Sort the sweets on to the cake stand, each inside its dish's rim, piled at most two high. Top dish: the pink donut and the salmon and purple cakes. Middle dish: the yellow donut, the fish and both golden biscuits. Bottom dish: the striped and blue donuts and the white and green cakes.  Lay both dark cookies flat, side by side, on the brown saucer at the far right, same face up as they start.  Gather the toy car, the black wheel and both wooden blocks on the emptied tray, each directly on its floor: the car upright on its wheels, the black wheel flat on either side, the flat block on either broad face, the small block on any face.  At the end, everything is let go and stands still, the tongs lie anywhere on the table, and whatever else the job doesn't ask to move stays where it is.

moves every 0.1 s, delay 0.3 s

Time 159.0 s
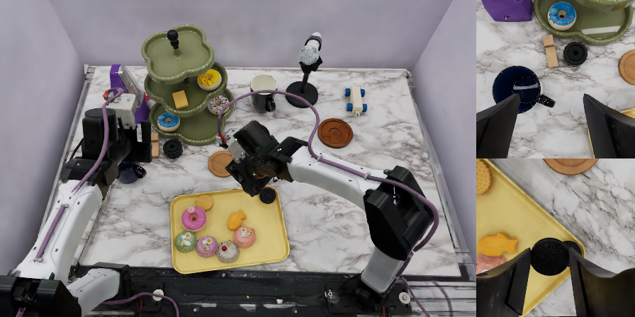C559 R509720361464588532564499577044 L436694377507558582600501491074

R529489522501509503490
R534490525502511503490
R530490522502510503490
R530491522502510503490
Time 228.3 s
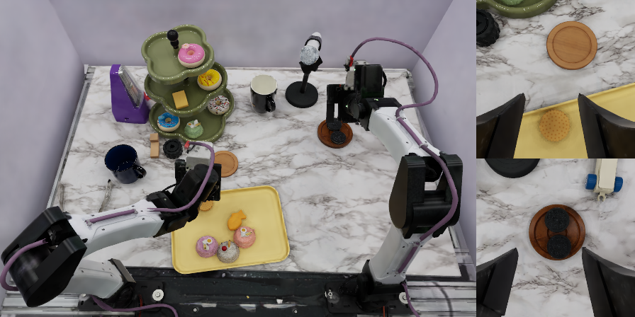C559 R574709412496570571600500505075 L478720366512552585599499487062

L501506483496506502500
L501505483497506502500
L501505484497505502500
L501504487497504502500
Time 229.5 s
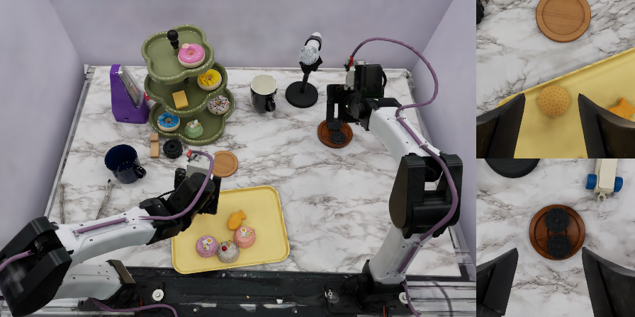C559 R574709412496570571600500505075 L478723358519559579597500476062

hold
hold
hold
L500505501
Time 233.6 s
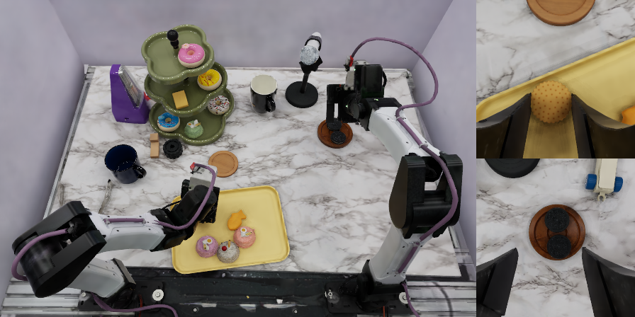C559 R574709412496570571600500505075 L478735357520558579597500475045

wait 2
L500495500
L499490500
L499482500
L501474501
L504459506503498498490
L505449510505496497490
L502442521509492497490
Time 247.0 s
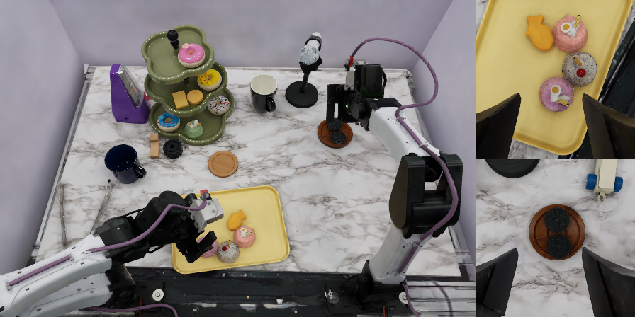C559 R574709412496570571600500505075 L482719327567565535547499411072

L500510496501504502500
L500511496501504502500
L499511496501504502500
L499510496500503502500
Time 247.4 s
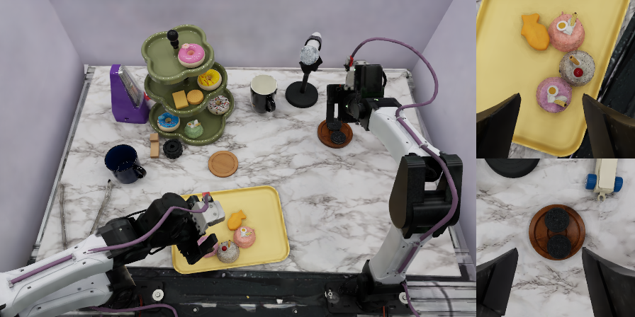C559 R574709412496570571600500505075 L483720326568566534545499411072

L500506497
L502501499
L501500499
hold
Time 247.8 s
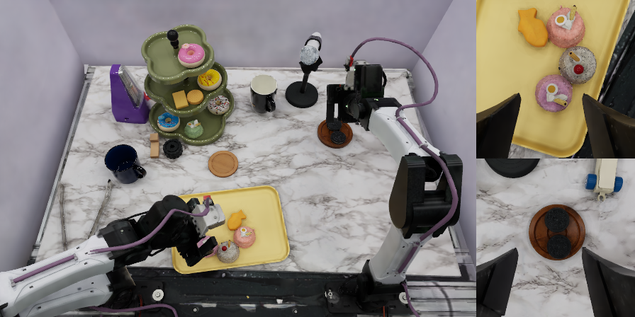C559 R574709412496570571600500505075 L482722325567567532543500410072

hold
hold
hold
hold
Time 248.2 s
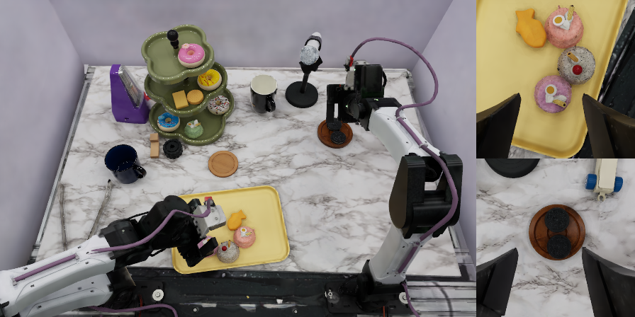C559 R574709412496570571600500505075 L483723325567567532542501409072

L500507500
L500515500
L501519500
L502518501
L503514502
L504510503502500498500
L504507504502500498500
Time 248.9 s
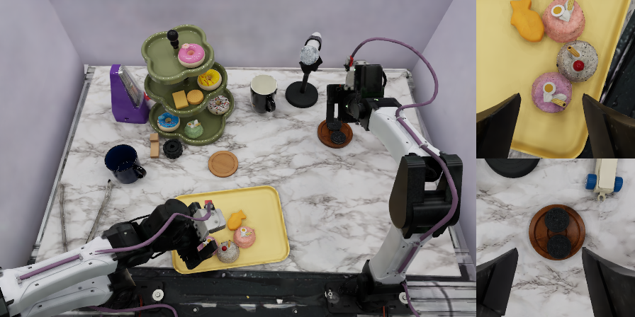C559 R574709412496570571600500505075 L482729324566569531542500409072

L505503504502500498500
L504503504
L503504503
L502505502
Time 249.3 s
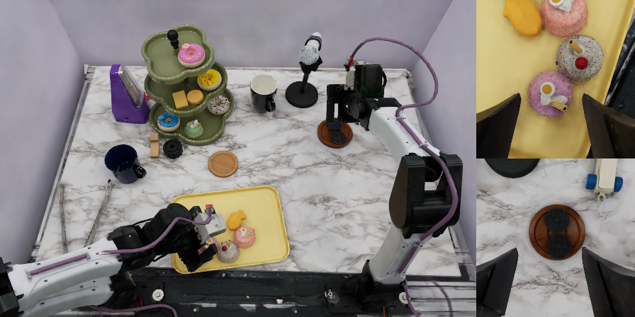C559 R574709412496570571600500505075 L482732324566568531542500409072

L502505502
L503504503
L503502503
L502501502
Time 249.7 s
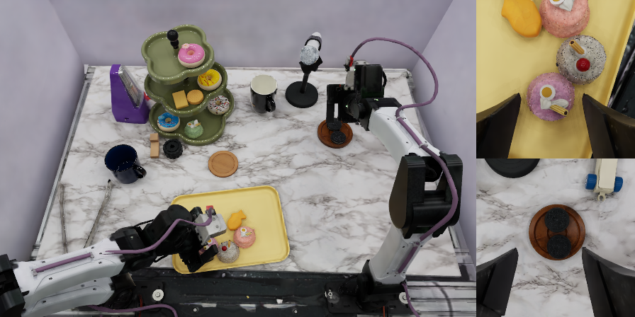C559 R574709412496570571600500505075 L482734324567568531542500409072

L502499502
L501499502
L501498502
L501498501
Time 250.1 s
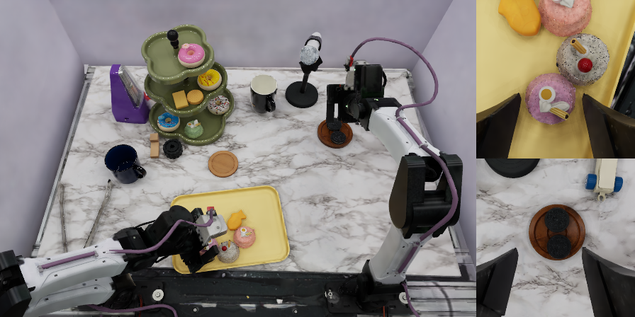C559 R574709412496570571600500505075 L482736324567568531542500409072

hold
hold
L500499501501500500460
L500499501501500500460
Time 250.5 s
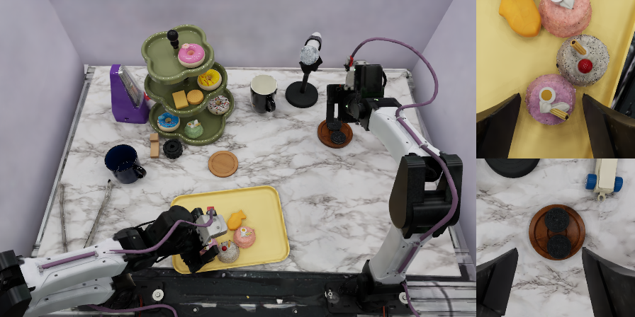C559 R574709412496570571600500505075 L482736325567568531542500409072

L500499501501500500460
L500499501500499500460
L500500501500499500460
L500500501500499500460
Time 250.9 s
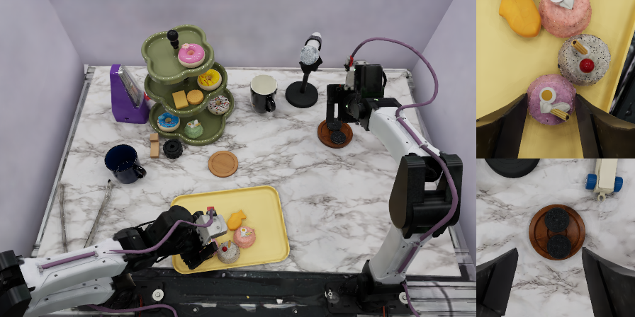C559 R574709412496570571600500505075 L483735325567567531541501409054

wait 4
L500494500
L500489500
L500484500
L500479500
L500472501
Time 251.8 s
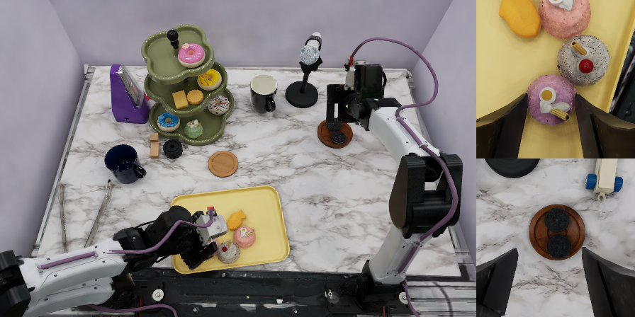C559 R574709412496570571600500505075 L483735325567567531541501409054

L499468500
L496463503
L492460506498500502490
L484457518498499502490
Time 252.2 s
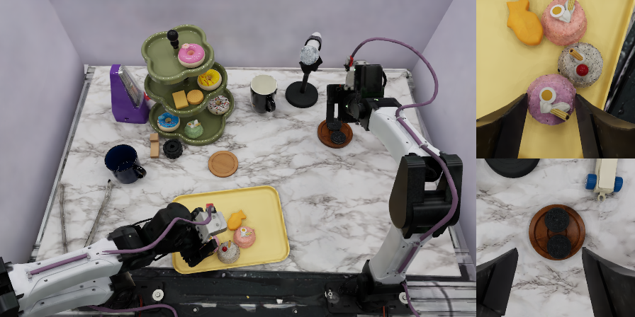C559 R574709412496570571600500505075 L484728325569565532541501409054

L478456529498499501490
L474455537499499499490
L475455539500502498490
L476459539499504497490
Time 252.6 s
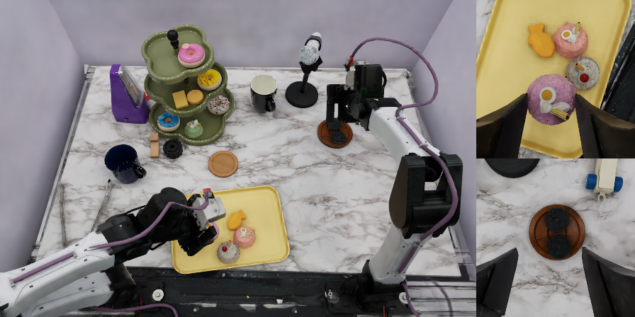C559 R574709412496570571600500505075 L483715330569563536545502411054

L478459539500506496490
L479458541501506494490
L481458542502506492490
L481457543503505491490
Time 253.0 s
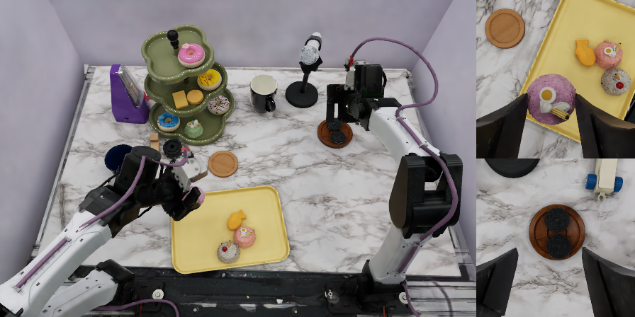C559 R574709412496570571600500505075 L472700350567560544553503415054

L481457544504504490490
L484462539503504491490
L486467533503504491490
L489470529502504492490
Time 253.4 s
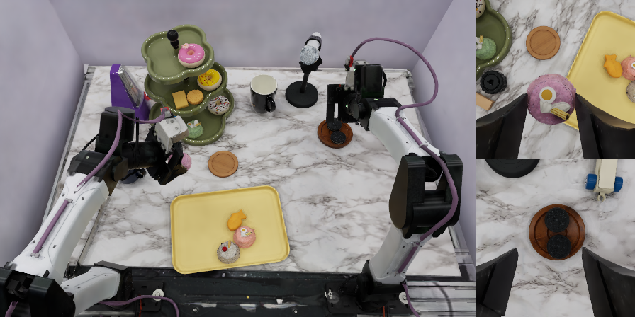C559 R574709412496570571600500505075 L466690365568556547555503417054

L493478517501504493490
L491478519501503494490
L490478521501502493490
L486473529502501493490
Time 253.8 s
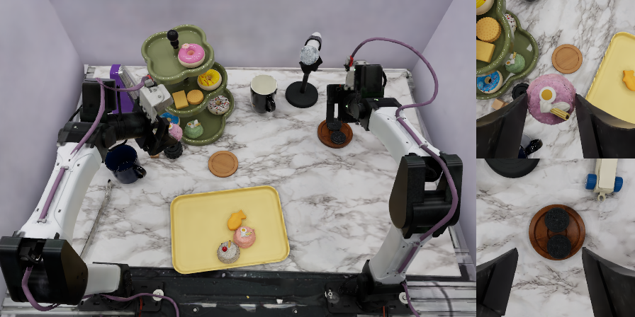C559 R574709412496570571600500505075 L460681379571549550556503417054

L489479522501501494490
L489480522501501494490
L489479523501502493490
L485474530502501492490
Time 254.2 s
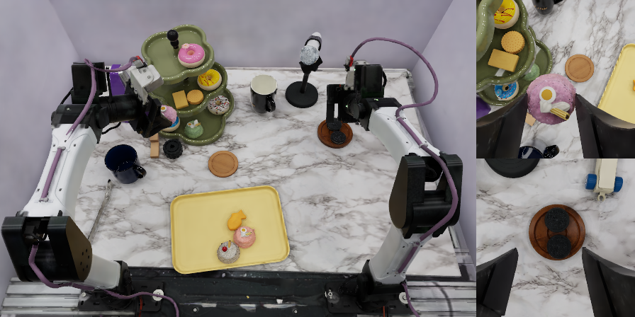C559 R574709412496570571600500505075 L457676389572545552557504418054

L487480523500501493490
L488483521500501493490
L488481523500501493490
L485477530500500492490
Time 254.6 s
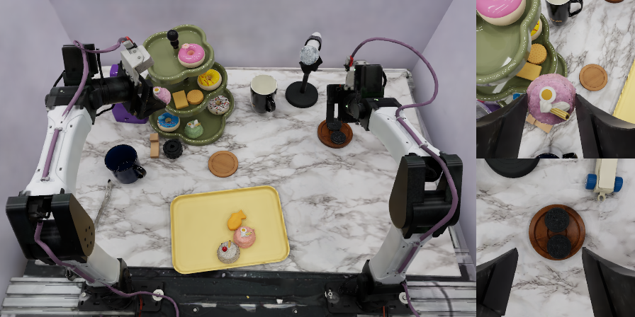C559 R574709412496570571600500505075 L453671399573541555558505419054

L486482523499500493490
L486486522498500493490
L486487522498500493490
L484483528499500493490
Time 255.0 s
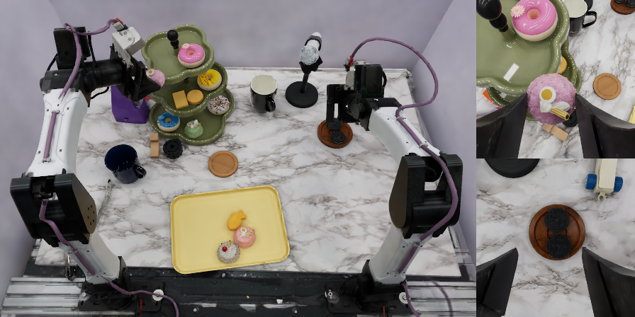C559 R574709412496570571600500505075 L449666409573537557559506420054

L486489520498500494490
L488494516496500494490
L490496512495501494490
L490493513497501494490
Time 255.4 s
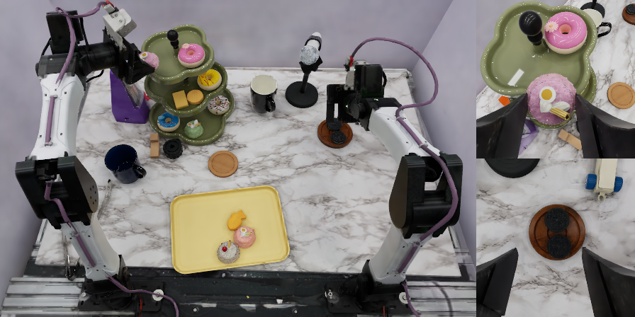C559 R574709412496570571600500505075 L445663420573533560561507421054

L489495511497501494490
L491499505495501495490
L493498503496501495490
L494498501496501496490
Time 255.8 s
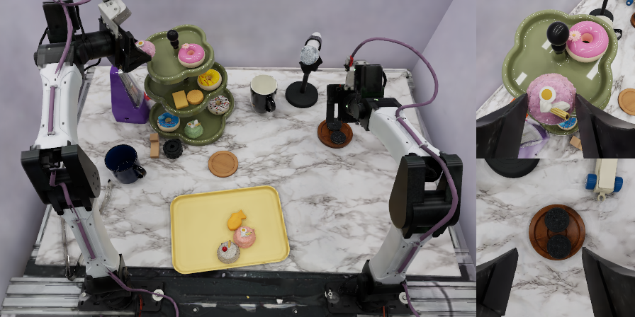C559 R574709412496570571600500505075 L442661427573531561562507422054

L494500499495501496490
L493499501496501496490
L492500501496501496490
L492502500495501496490
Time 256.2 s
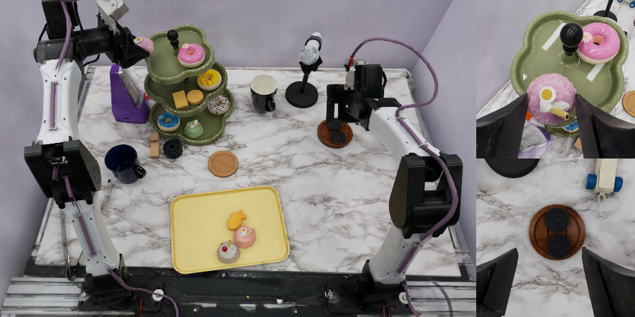C559 R574709412496570571600500505075 L441662431574530561562506422054

L494501498495501496490
L495500495495502496490
L497500492495502496490
L497499492496502496490
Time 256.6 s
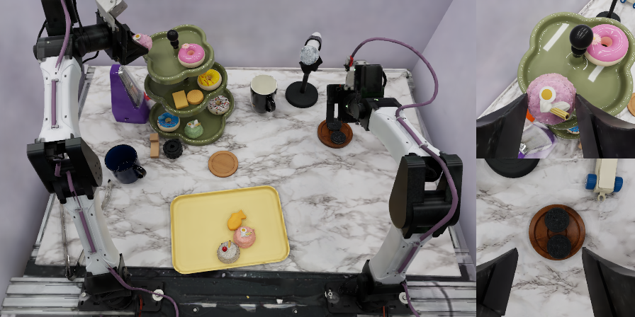C559 R574709412496570571600500505075 L439662433573529561562507422054

L496499492496501497490
L496499492496501497490
L496499493496501497490
L498499495498501498490
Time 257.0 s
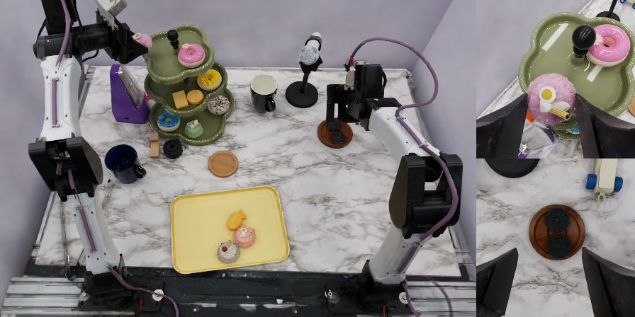C559 R574709412496570571600500505075 L439662434574530560562506422054

L501501497
L502503499
L502503500
L501503500
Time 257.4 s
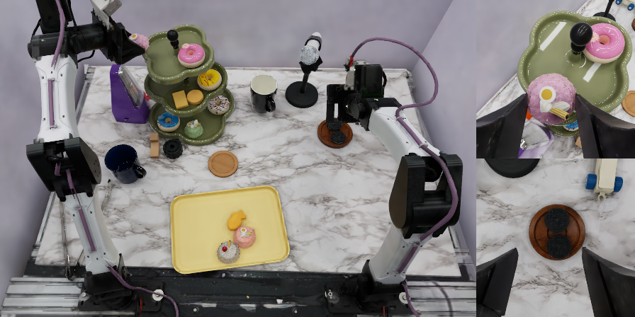C559 R574709412496570571600500505075 L438661432575529559562503421054

L501503500
L500503500
hold
hold
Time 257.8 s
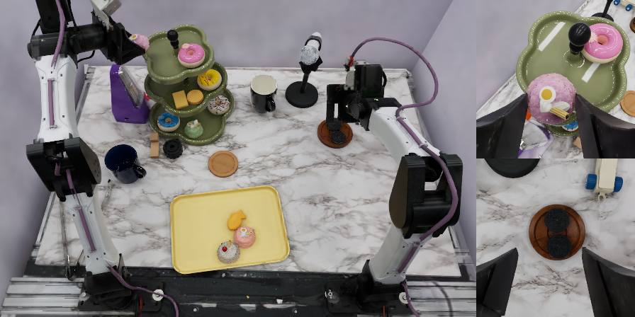C559 R574709412496570571600500505075 L438661432575529559561502421054

L500496501
L500495501
L500496501
L504496503
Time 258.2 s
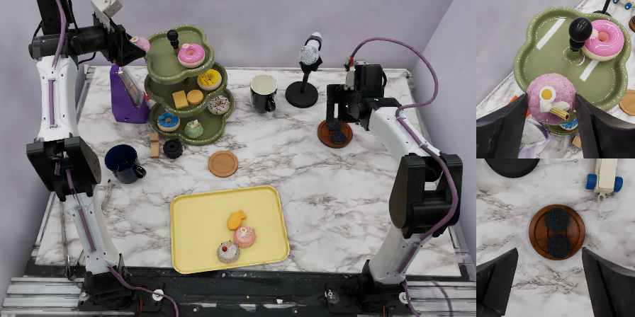C559 R574709412496570571600500505075 L438663432575530559561500421054

L508497505501500500490
L515500511
L522503516
L521504516
L520507518
L515508517
L510506517
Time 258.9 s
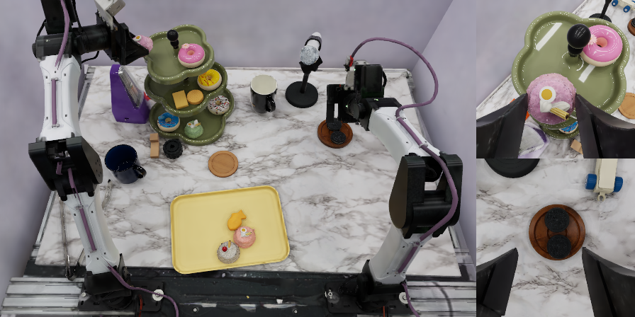C559 R574709412496570571600500505075 L442663433576529558560500420054

L510506515502498501490
L509506513503499501490
L508507511503499501490
L506509509
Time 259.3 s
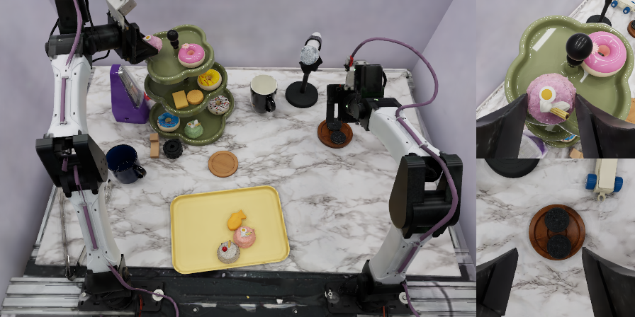C559 R574709412496570571600500505075 L445665436576530557561498420054

L506509507
L506506506
L506506505
L506503504
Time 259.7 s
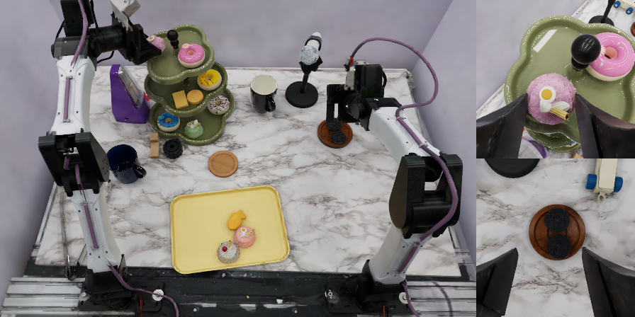C559 R574709412496570571600500505075 L446668438576529558561499421054

L506498503502499502490
L505495502503499502490
L505494501502499502490
L505494501
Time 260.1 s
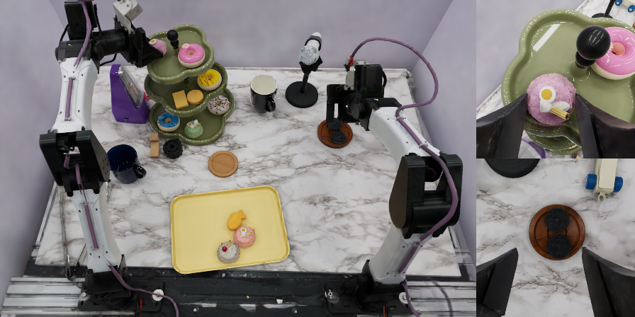C559 R574709412496570571600500505075 L447671439576530558561498421054

L505494501
L505494500
L505494500
L503493500
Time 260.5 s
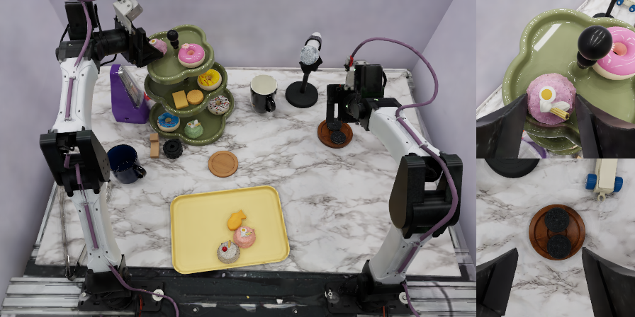C559 R574709412496570571600500505075 L447671439576530558561499421054

L501493500
L500493499
L500493499
L500494499
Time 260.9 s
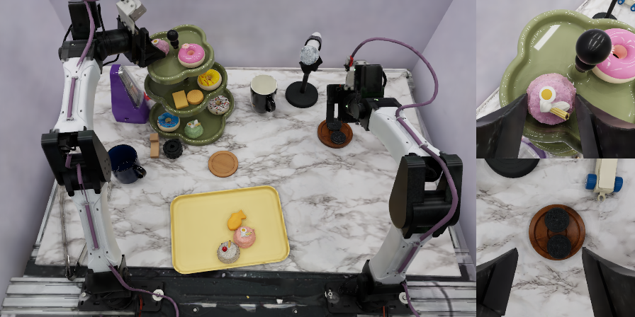C559 R574709412496570571600500505075 L448672440575531558562499421054

L500494499
L500495499
L500497498
hold
hold
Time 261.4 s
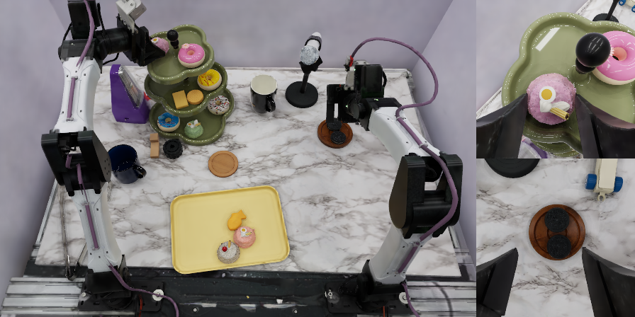C559 R574709412496570571600500505075 L448670440575530559562500421054

hold
L500502499
L500504500
L500504500
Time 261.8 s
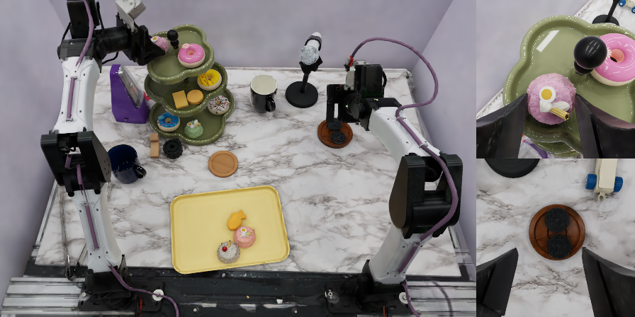C559 R574709412496570571600500505075 L448669440575530559562501421054

L500504500
L500504500
L500504500
L500504500499500500515
L500504500499501500515
L500504500499501500514
L500503500
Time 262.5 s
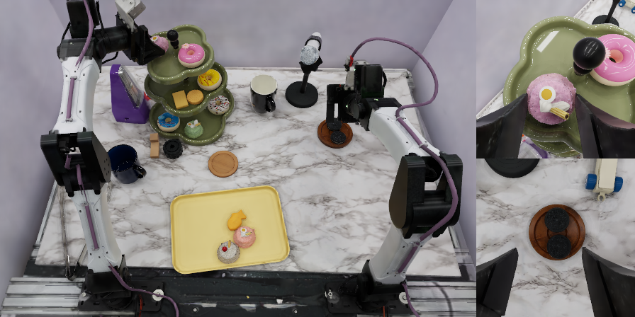C559 R574709412496570571600500505075 L448669439575530559562501421054

L500502501
L500502501
hold
L500501502
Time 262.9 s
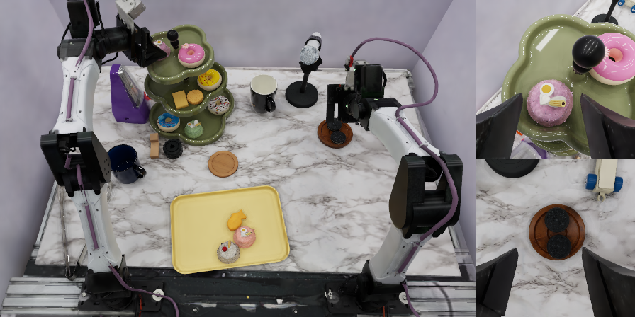C559 R574709412496570571600500505075 L448670439575530559562500421068

L500501502
L499502502
L499505502
L499507502
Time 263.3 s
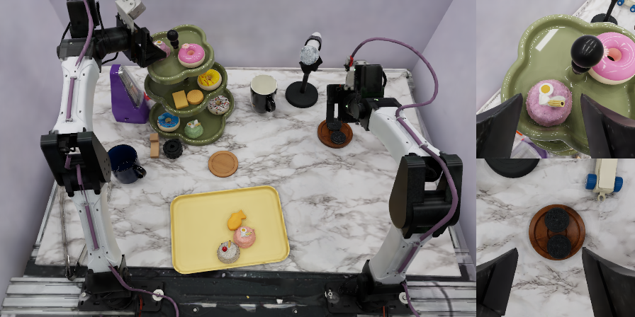C559 R574709412496570571600500505075 L448669439575530559561501421068

L499507502
L499506502
L499504501
L499502501
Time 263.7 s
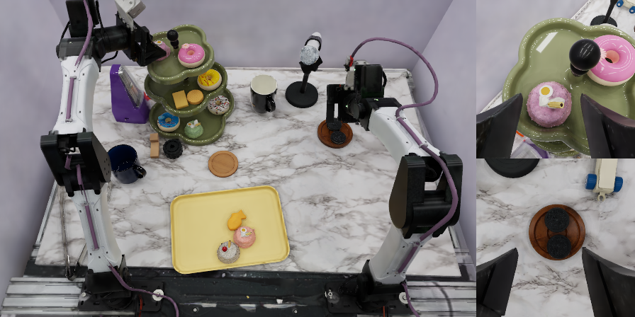C559 R574709412496570571600500505075 L448668439576529559561502421068

hold
hold
hold
L495491498501499500500
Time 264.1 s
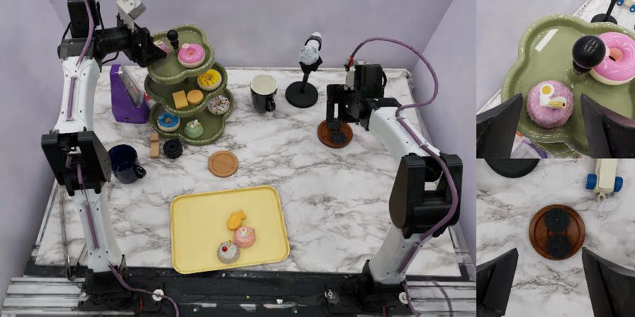C559 R574709412496570571600500505075 L448670439576530558561501421068

L491482495
L483476488
L476474482
L474482474
L478485467
L493485457497498502500
L506480447498497504500
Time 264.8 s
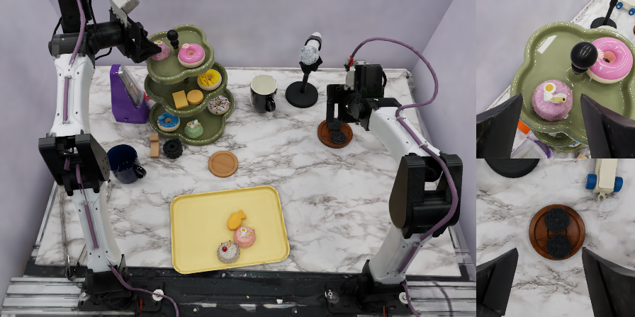C559 R574709412496570571600500505075 L444664438575529559561502421068

L511475454500497505500
L514478456500495508500
L516489459498493509500
L518506455493490510500
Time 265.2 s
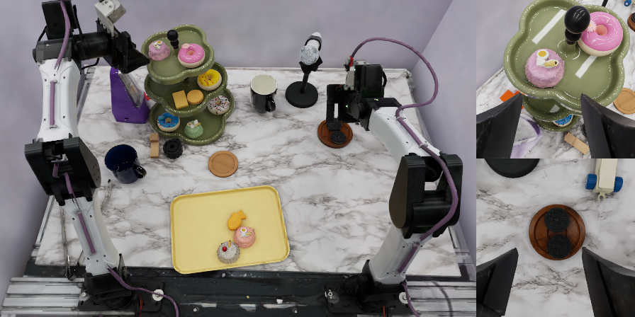C559 R574709412496570571600500505075 L440664425573534559564496423068

L513507466494491508500
L512504467494490509505
L511505467494489509505
L514513459490487509500
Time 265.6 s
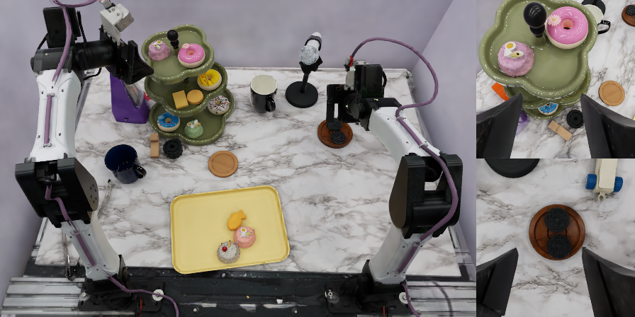C559 R574709412496570571600500505075 L446663413568541561567499426068

L512510465492489507500
L511508465493489506500
L510510465494488506500
L513517460492488506500
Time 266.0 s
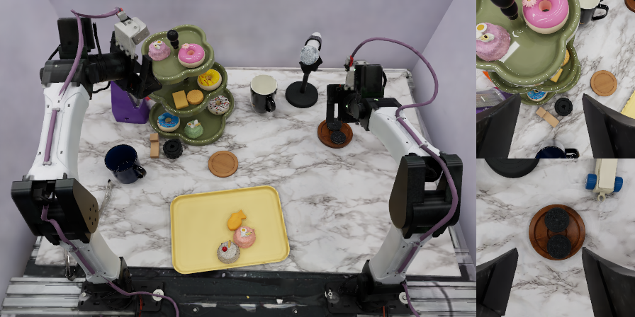C559 R574709412496570571600500505075 L450665405561549562571500429072

L511512468494490505500
L510510469497491503500
L509513469499492502500
L514519463499494501500
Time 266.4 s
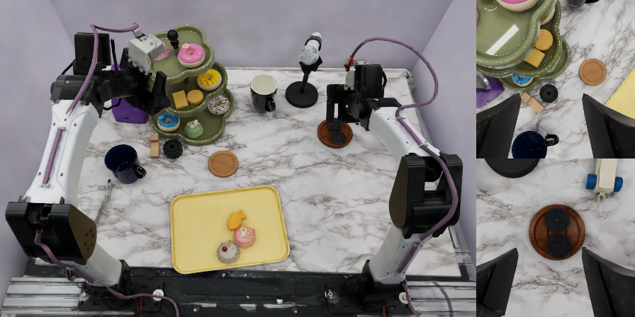C559 R574709412496570571600500505075 L456669393554557562575500434072

L512509474502495500500
L513505478504495499500
L513507479505494499500
L518516472503495499500
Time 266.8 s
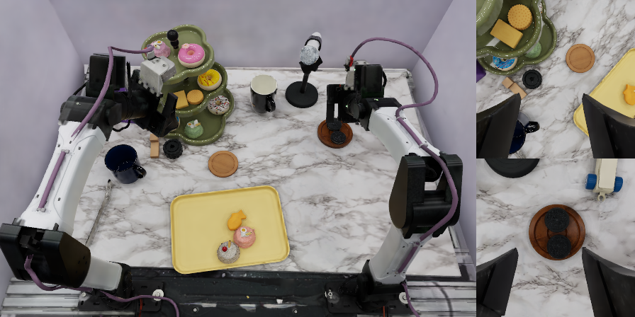C559 R574709412496570571600500505075 L459675383551562559576499435072

L513510478504495499500
L512507481505494499500
L512509482505494499500
L517517475504495499500
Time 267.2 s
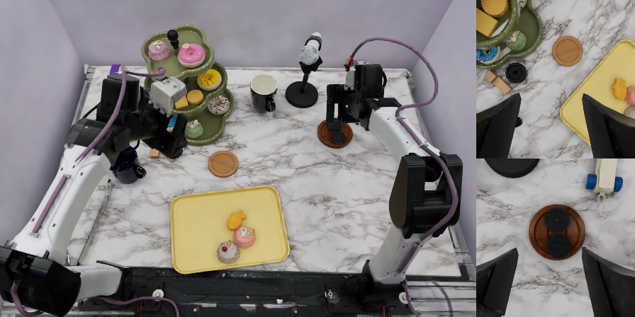C559 R574709412496570571600500505075 L465679373551562559576499435072

L513513481503495499500
L512512482504493498500
L512513483505492498500
L516520477504493498500
